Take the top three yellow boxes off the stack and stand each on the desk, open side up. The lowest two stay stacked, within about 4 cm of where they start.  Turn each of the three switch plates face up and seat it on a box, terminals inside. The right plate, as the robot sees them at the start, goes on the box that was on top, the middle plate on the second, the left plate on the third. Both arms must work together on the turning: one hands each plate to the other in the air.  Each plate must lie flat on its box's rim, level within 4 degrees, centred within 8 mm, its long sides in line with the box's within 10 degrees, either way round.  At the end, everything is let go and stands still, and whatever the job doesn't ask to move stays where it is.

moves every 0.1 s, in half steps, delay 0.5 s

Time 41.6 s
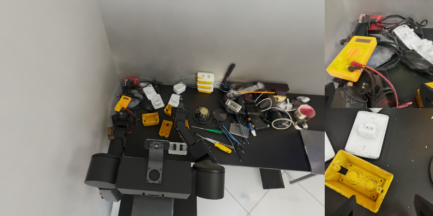C558 R527782422505577564599502490065e567770333 L443772409506535594600500494099e424784294

R498510550494514498500
R491508559494514500500
R485494543496508502500
R492506531e488470531
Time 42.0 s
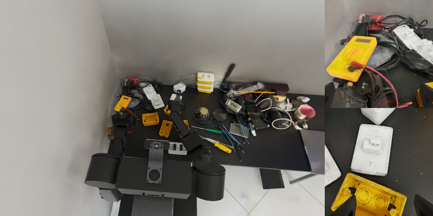C558 R522780434510579560598502481065e557764344 L443772409506535594600500494099e424784294

R502516526498504500500e496476524
R506512524498504494500
R504508522
R493506519
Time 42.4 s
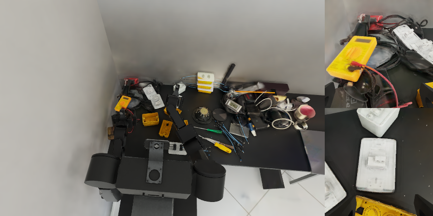C558 R521781443514581557596502473065e551759352 L443772409506535594600500494099e424784294

R491504513
R497504510
R499506512
R499506512e503484514
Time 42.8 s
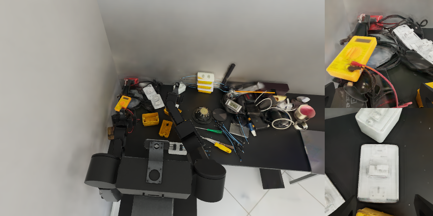C558 R522784447517582555595501470065e549756355 L443772409506535594600500494099e424784294

R497502508e505484514
R505492508
R509492507
R510496505
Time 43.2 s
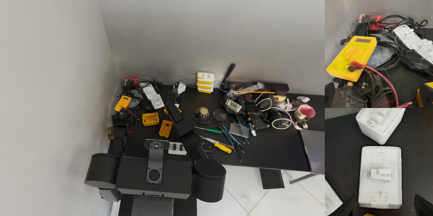C558 R522786448517582555595500470065e548754357 L443772409506535594600500494099e424784294

R508494505
R508494505
R506496504
R504498502
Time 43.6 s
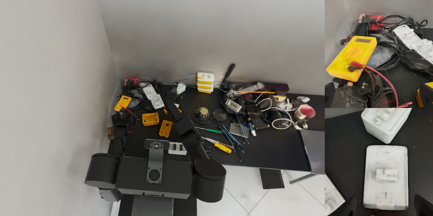C558 R520787449515583554596502471065e548753358 L443772409506535594600500494099e424784294

hold
hold
R502510504
R505520510
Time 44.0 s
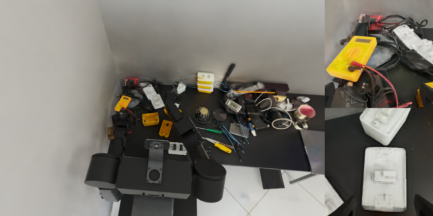C558 R521787450516582555596501471065e548753358 L443772409506535594600500494099e424784294

R505544518
R506560526
R502562520494504502500
R499556514494504502500
R495538510494502502500
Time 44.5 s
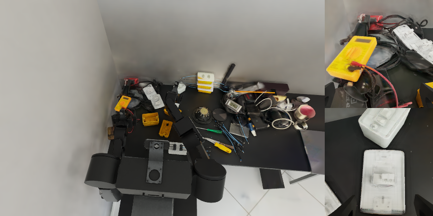C558 R522788451516581556596501471065e548752359 L443772409506535594600500494099e424784294

R496526504494502502500
R492514503
R488510501
R484506499e498490506
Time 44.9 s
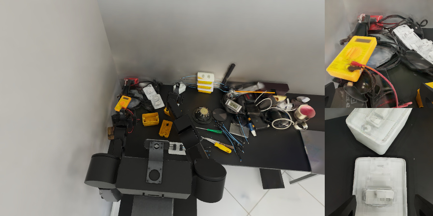C558 R525798457517581557595501470065e545749361 L443772409506535594600500494099e424784294

R482502499e498492506
R492494503
R494498500
R492498501500498502461
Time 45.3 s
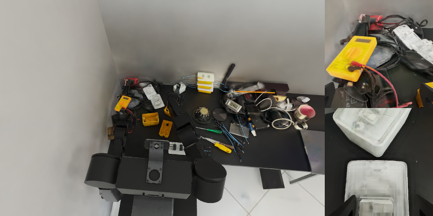C558 R527802458518582555595500469065e543747363 L443772409506535594600500494099e424784294

R492500499500498502461
R494498500502500500475
R496500498500500500488
R498502498500500500488
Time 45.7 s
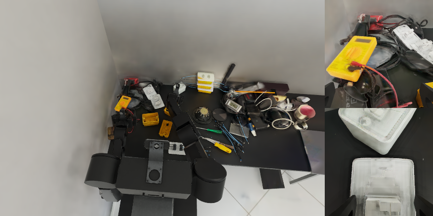C558 R525802458516582554595501470065e543746364 L443772409506535594600500494099e424784294

R498502500500500500488
hold
hold
R498496498 L502500500500500496500
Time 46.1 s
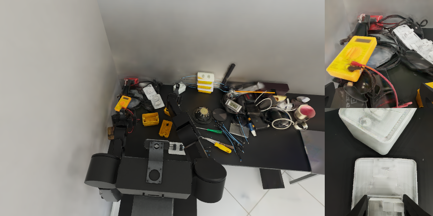C558 R525802458517582555595501470039e543746364 L443772409506535594600500494099e424784294

R498490498 L502498498497502492500
R498466502 L508496495495504484500
R498444504 L506494496494504476500
R501428508506496506490 L507490493494506470500
R505422508509498509490 L509486493493506466500
R504434504512498519490 L510482495493506466500
R494450498512496527490e545516484 L510480497493506466500
R485470483511496535490e540530473 L510478499495504466500
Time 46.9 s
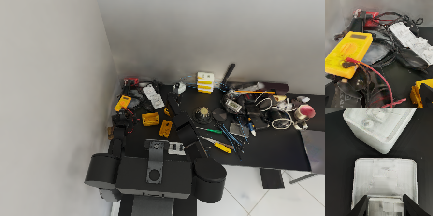C558 R523798457516583553595501469039e544746363 L444773409511538592599492491099e424784294

R486474477513496533490 L510478499495504466500
R467476465511496539490 L512482497493506464500
R457474459513496537490 L508480499493504464500
R454470457513496539490 L508482499493504466500
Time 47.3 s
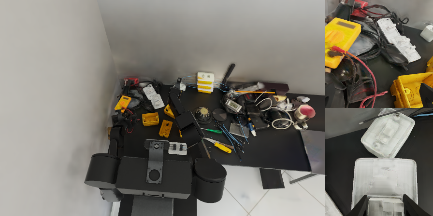C558 R522784458503582557594517471039e550748361 L447773406528541587593465487099e426784293

R454470457513496539490 L512484499493506464500
R456470457513498539490 L510486499491506465500
R450470456513496539490 L508486501491504467500e503500510
R444468454513496539490 L510488501491506465500e501500508
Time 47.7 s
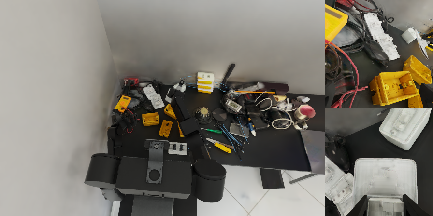C558 R516781451482576562588541475039e554756354 L450771405542538583580442486099e428785294

R446470454513496539490 L512492497491508467500
R450470456513496541490e486534449 L506492500489506467500
R454472456511496539490e488532449 L508490499489506465500
R460474455513496533490 L512488501491506465500
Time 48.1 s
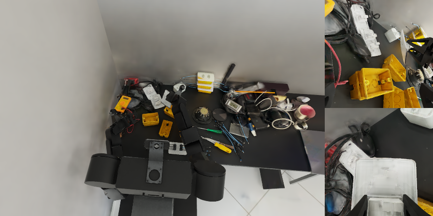C558 R508777443462564567574564481039e552766343 L453768403555531578562422487099e431785294

R458474455511498539490 L510490501491504465500e504500504
R450476452509496541490 L510490499491504465500e498500502
R452474454509496539490e484522449 L512496495489508469500
R461478459509498535490e499516458 L508500495490506473500
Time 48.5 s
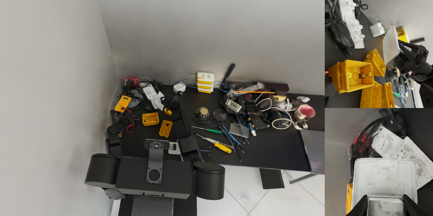C558 R498772434445545570554583489039e547774332 L455766401566522572541409490099e433785295

R467484463510496523490 L502500500492504479500
R475492468506498520490 L506496502496504480500e494500500
R484496481503500514490 L502494504499500488500e482498499
R483488483503498514490e520502496
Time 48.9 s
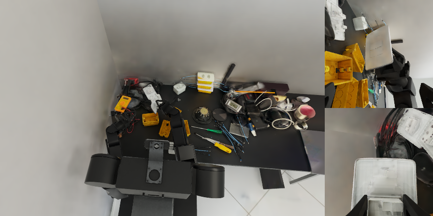C558 R490768427434525571531595495039e542779323 L458764400572510568519402494099e435786295

R487486485503498514490e532500499 L502502498498502498500
R486498481504496504490 L504500498498502496500
R489492487505498508490 L504500498498502496500
R487496485503498510490e516502495 L502500498498502496500e480498498
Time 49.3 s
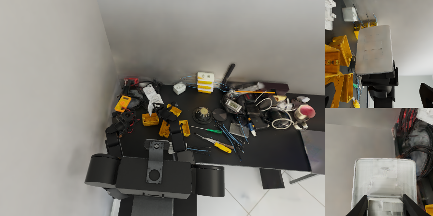C558 R483766420430510571515599501039e541781316 L459763400575501566503400498099e436786295

R487498489501498508490e522498502 Le476498496
R489502487502496502490 L500508496
R495500490502500506490 L500508498
R493500493
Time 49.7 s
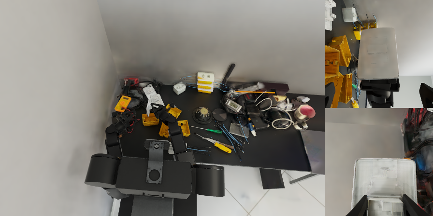C558 R482764419429503571507600503039e543782315 L459763400575501566503400499099e434786295

R495508492e520498502
R496502496e521496506 Le488498497
R498506494 Le488498497
R504500502
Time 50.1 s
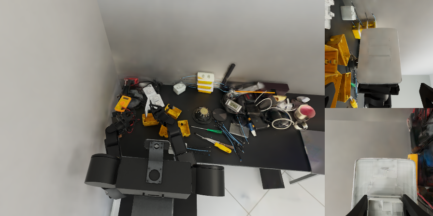C558 R479762417429496570501600506039e545782315 L459763400576501565502400499099e432785295

hold
R502498502
hold
hold
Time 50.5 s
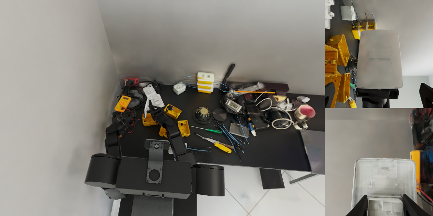C558 R478763415429496570499600505039e546782314 L460763400576501565501400500099e432785295

hold
hold
hold
L511500507
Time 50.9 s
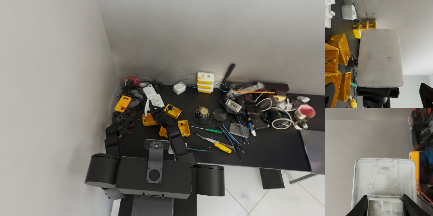C558 R479763415429496570500600505039e547782314 L459763400576501565501400500099e431785295

L519498517
L539496533502500498500
Re523494512 L552492550
Re527494514 L550484546e514500549
L550484544e508498548
L550490544
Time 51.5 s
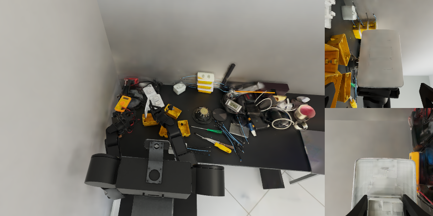C558 R479763415429496570499600505039e548782315 L461764400576501565501400501099e431785296

L542488543
L533482533
Re519494511 L524488520
Re523494512 L517490517e489496519
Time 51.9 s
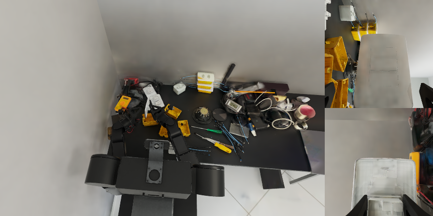C558 R479763415429496570500600506039e550781316 L468764407575501566500400501099e433785301

L511488513e487496515
R504498504 L506488506
R502498504 L499486508
L497486508
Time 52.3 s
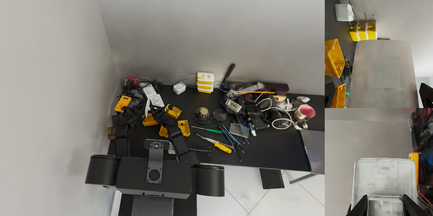C558 R479763416429496571499600505039e551781316 L474764412576500565500400501099e435785307

R504498504 L497486508504500500466
L499488508504500498466
L498496504500500500480
R498496498 L498500502500500500486
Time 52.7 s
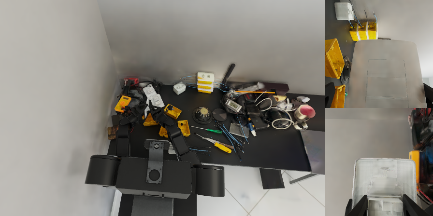C558 R478763415429496570499600505039e553780317 L477765413576501565500400501099e434785308

R498496498 L498498502500500500486
R498496498 L498498502500500500486
R498496498
R498496498
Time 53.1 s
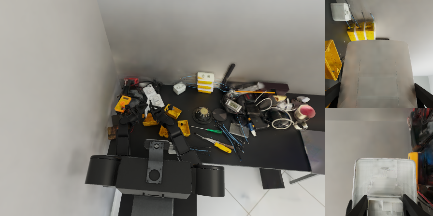C558 R479763416429497570500600505039e553780318 L477763414576499565500400499080e434785309

R498498498500498500517
R500498498500498500517
R500498500500500500513
R502506500
R502508500
R502508500
R502508500
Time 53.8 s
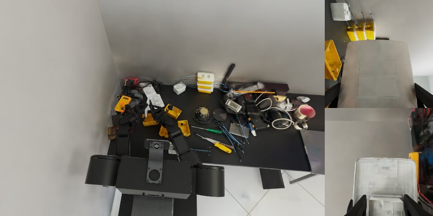C558 R479763416429496570499600505047e553780318 L477763414577500564500400500080e434785309

R506506498
R509506491
R526502478
R539502461
R554500452 L502502496500500502490e482498497
R562494453 L504504494502500506490e476498496
R555486459 L507506487500504506490
